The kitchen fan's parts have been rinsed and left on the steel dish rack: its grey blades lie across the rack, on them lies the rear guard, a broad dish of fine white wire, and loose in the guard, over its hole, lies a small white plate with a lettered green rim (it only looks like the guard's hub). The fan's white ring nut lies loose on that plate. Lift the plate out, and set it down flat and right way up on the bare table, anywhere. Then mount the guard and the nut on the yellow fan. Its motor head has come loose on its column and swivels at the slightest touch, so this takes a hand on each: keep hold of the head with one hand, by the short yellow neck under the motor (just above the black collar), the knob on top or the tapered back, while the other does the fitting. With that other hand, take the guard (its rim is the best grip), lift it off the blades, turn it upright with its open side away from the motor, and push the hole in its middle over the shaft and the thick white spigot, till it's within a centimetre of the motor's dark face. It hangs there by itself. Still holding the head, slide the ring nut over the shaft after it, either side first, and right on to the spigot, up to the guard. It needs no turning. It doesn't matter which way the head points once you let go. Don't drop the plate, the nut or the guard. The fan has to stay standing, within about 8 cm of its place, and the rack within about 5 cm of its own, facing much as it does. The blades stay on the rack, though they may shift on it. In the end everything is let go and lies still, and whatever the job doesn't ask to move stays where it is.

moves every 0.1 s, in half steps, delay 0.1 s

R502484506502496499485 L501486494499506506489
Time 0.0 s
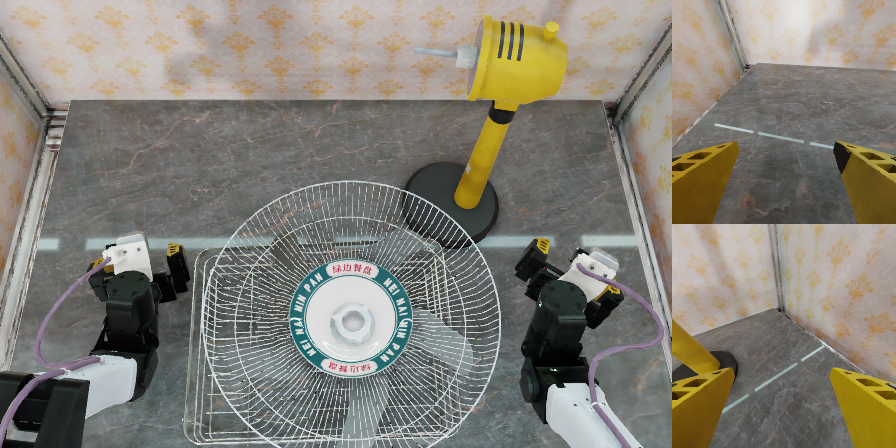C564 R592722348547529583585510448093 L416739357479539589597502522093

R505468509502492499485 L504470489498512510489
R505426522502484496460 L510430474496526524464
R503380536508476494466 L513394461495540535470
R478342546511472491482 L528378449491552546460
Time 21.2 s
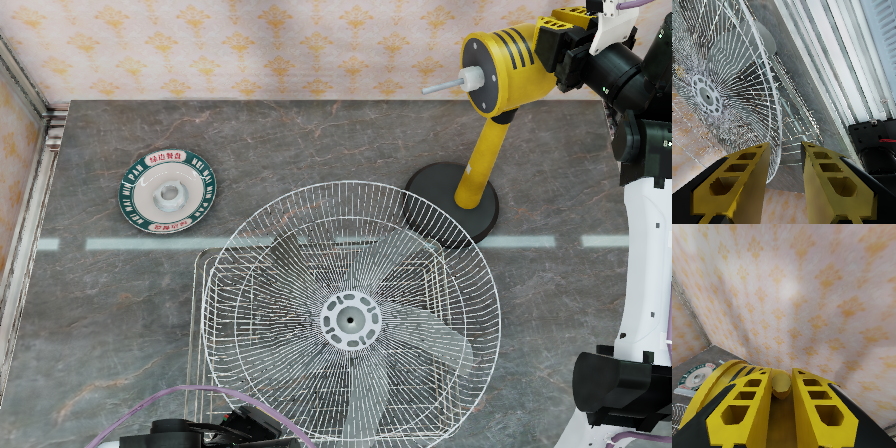C564 R563644395452516586588500548017 L473709279520593533451538422028

R500506500 L524542511497504497500
R500506500 L521530506497506497500
R501506502 L515524503496506498500
R500506500 L513520500496504498500
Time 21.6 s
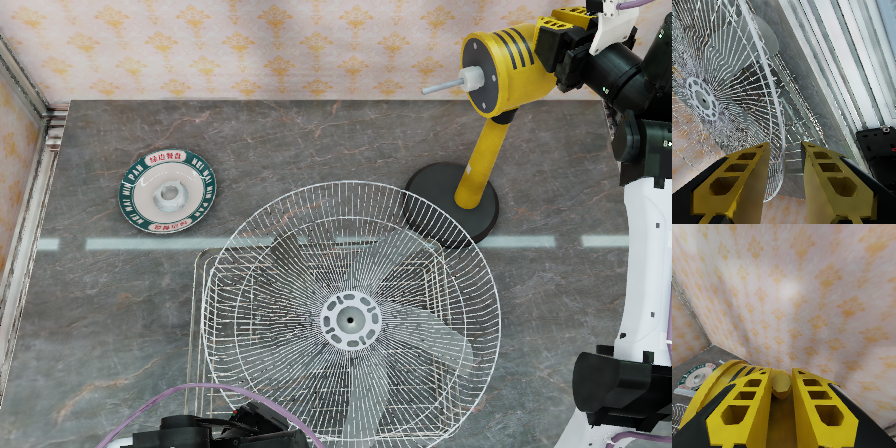C564 R563644395452516586588500548017 L475713281521592533451539422028

R500506500 L509520498494504499500
R501506502 L506520498496504501471
R500506500 L505520496496504501471
R500506500 L505516496496502501490
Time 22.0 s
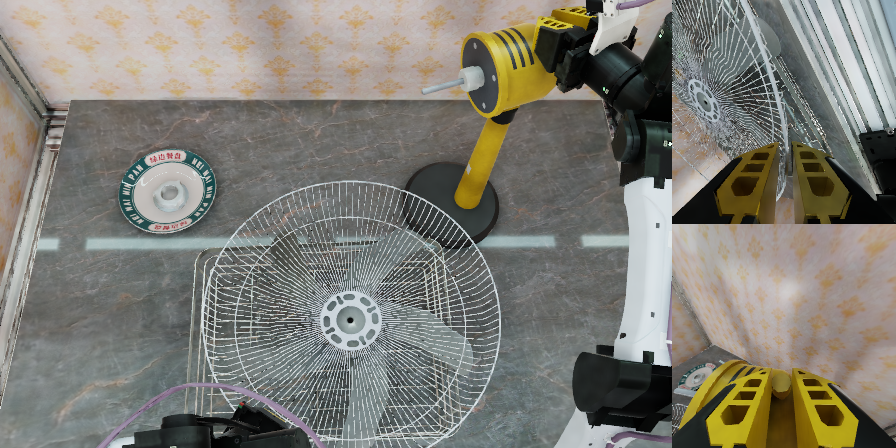C564 R563644395452516586588500548017 L476714281522592533451540423007

R500506500 L504512499
R500506500 L504502499502502499500
R500506500 L504490499506502495500
R500506500 L507472499508502494497
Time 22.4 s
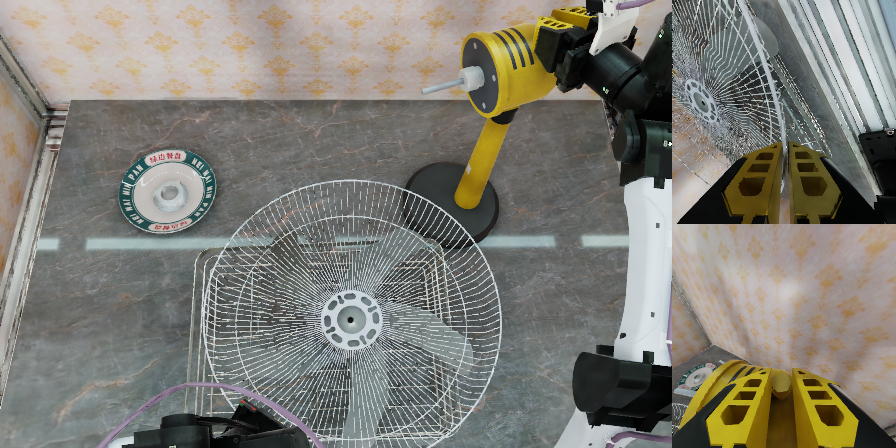C564 R563644395452516586588500548017 L476714281522592533451540423003

R500506500 L506454501508500494497
R500506500 L506438501508500494497
R501506502 L506422501508500494497
R500506500 L509422505508500491497
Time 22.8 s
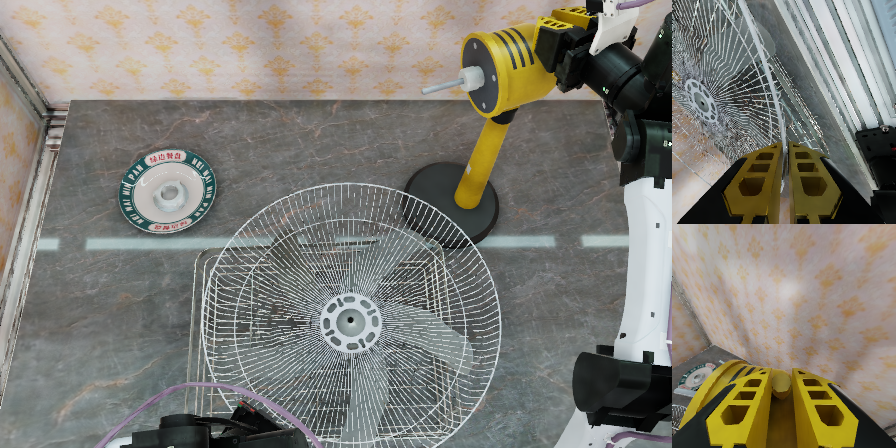C564 R563644395452516586588500548017 L475712280521593531449537422003

R500506500 L512428511511498488497
R501506502 L515440516514496486497
R500506500 L518446519517496486497
R500506500 L519448520517496483497
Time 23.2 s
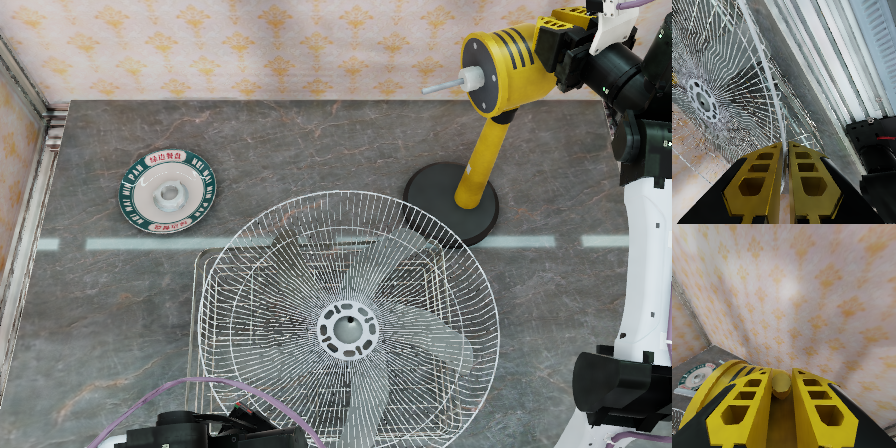C564 R563644395452516586588500548017 L474709278518594528447533422004

R500506500 L519450520517496483497
R500506500 L519450520517496483497
R501506502 L519450520517496483497
R501506502 L520454522517496483497
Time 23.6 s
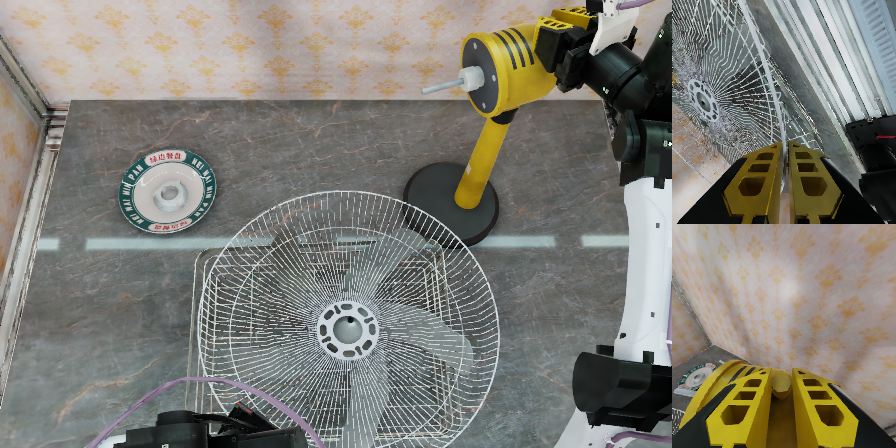C564 R563644395452516586588500548017 L474708278519594528447534422004

R500506500 L519462523517494486497
R500506500 L512476524517494489497
R500506500 L506484521515494493497
R501506502 L505490516511494494497
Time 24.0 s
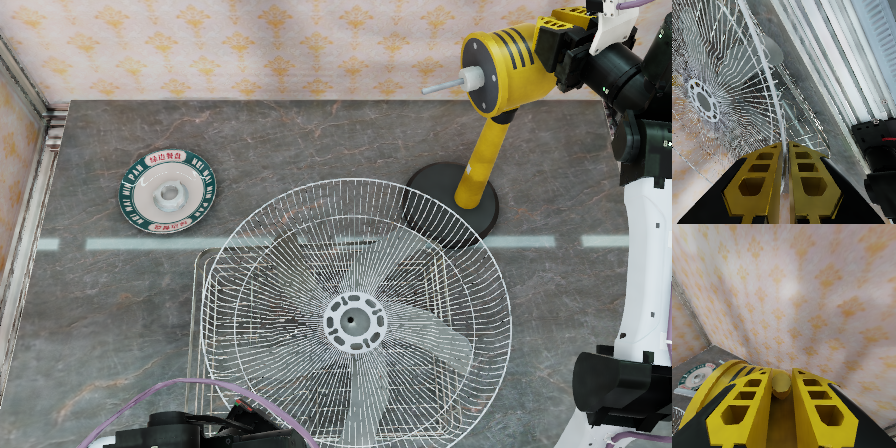C564 R563644395452516586588500548017 L476704279522592532448539424004

R501506502 L506492511506496495497
R501506502 L508494507503498495497
R500506500 L507496502
R500506500 L504496502
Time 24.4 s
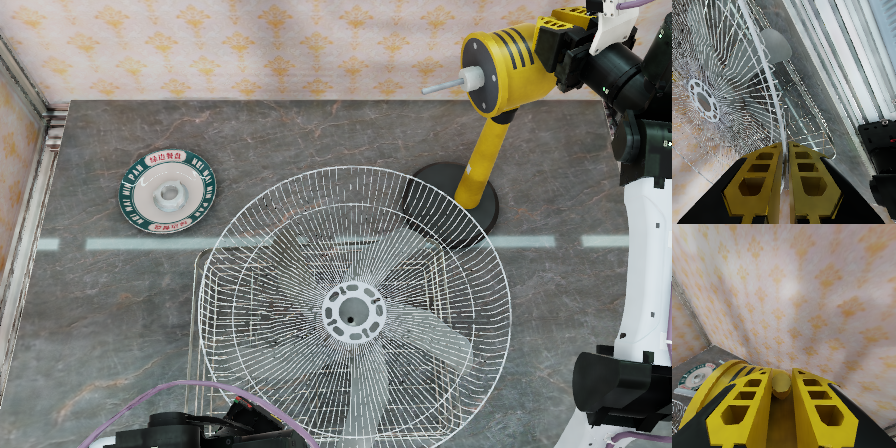C564 R563644395452516586588500548017 L476703281523591535450542424004

R500506500
R500506500
R500506500
R501506502
R501506502 L498494501499498496497
R500506500 L497488503498498491497
R500506500 L497470505498494478497
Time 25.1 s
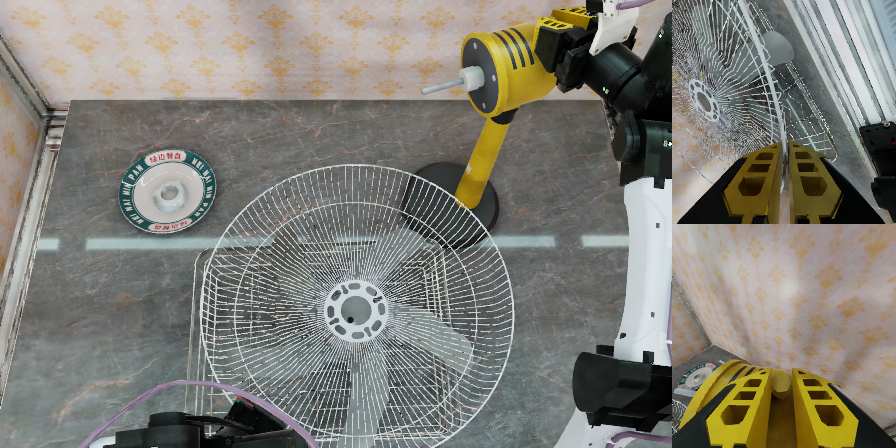C564 R563644395452516586588500548017 L477703281524590536451543424004

R500506500 L495454509496490467497
R500506500 L496438514495484455497
R500506500 L501430517493482447497
R500506500 L516430520492482442497
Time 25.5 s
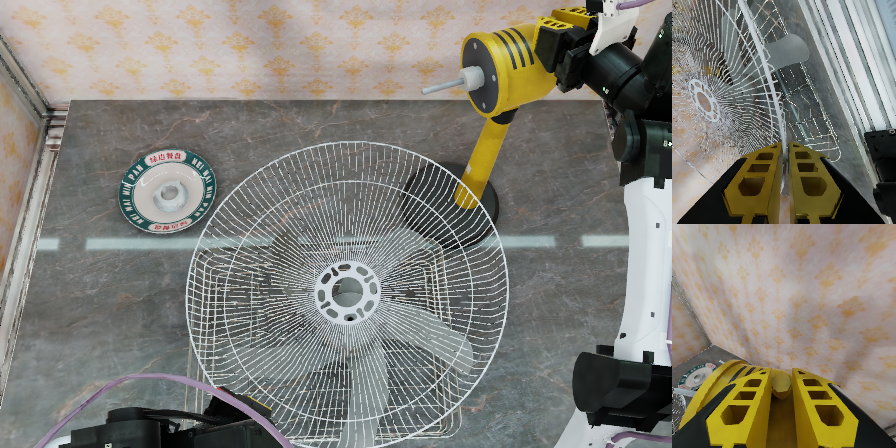C564 R563644395452516586588500548017 L474696284535585539463551422004

R500506500 L532428523489484439497
R500506500 L552430532490488436497
R501506502 L568430540490490434497
R500506500 L583428548493494428497
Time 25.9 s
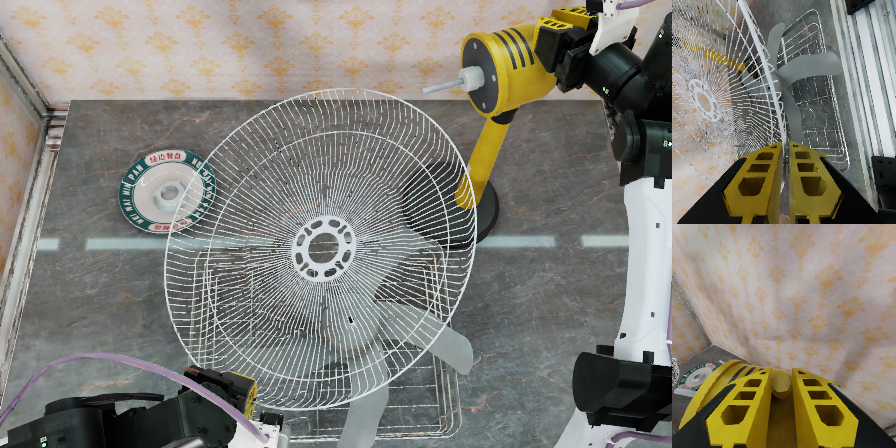C564 R563644395452516586588500548017 L474687290549575544489555417004

R500506500 L597426553496496426497
R501506502 L604426555498498424497
R500506500 L607426555499500426497
R500506500 L609422558501502425497
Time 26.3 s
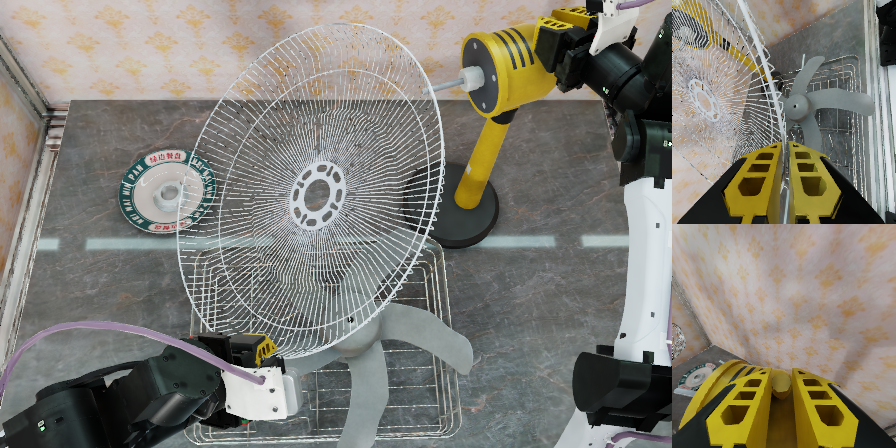C564 R563644395452516586588500548017 L481679301562560551518553417004

R500506500 L610422563504502425497
R501506502 L610422563505502424497
R500506500 L609416561508502424497
R501506502 L608418557509502426497
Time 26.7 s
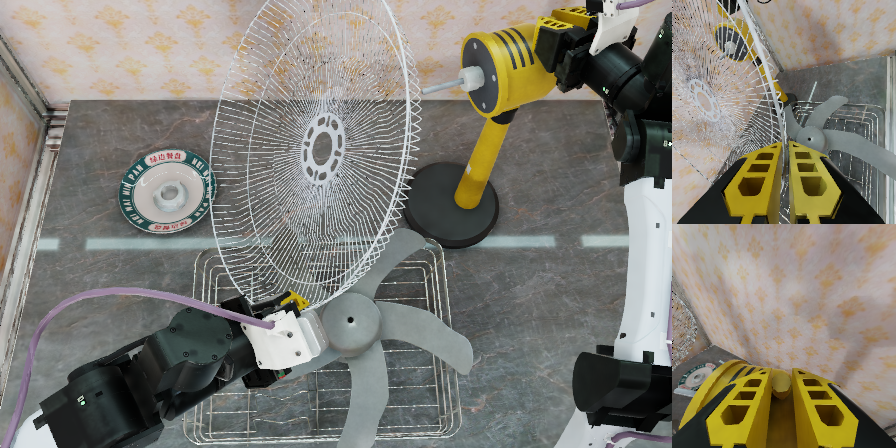C564 R563644395452516586588500548017 L491672312569542559543542420004

R501506502 L604420552512502429497
R500506500 L602434546515502436497
R500506500 L598444541517500442497
R500506500 L598462532518502449497
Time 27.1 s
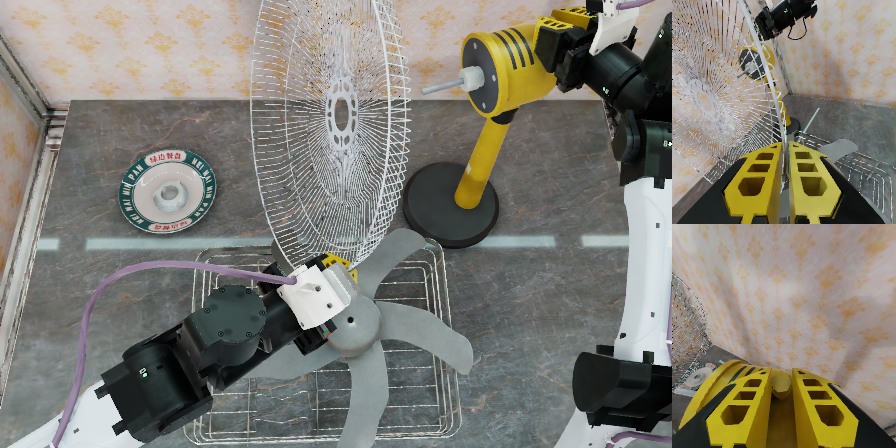C564 R563644395452516586588500548017 L504667323573523565559526424004

R501506502 L602474521517504455497
R500506500 L598484510520506461497
R500506500 L592490505519508466497
R501506502 L578490501520508471497
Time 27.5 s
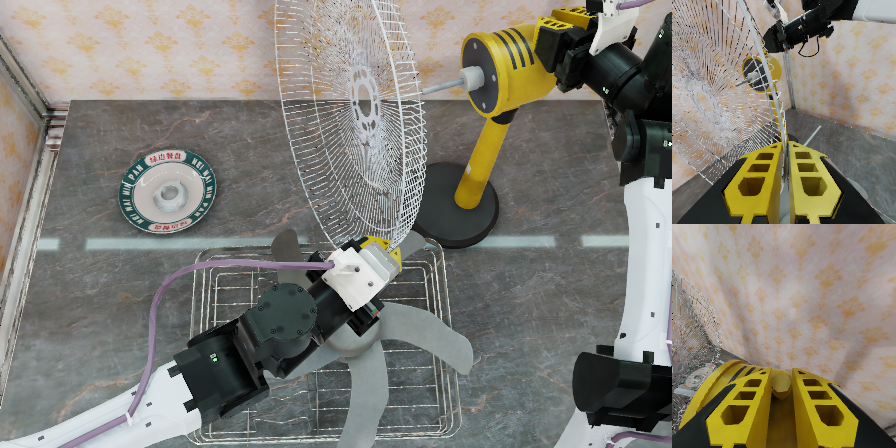C564 R563644395452516586588500548017 L516669329571511570568515429004

R500506500 L567488497518510475497
R500506500 L551482492518510481497
R500506500 L541478487519512485497
R500506500 L533476484520514489497
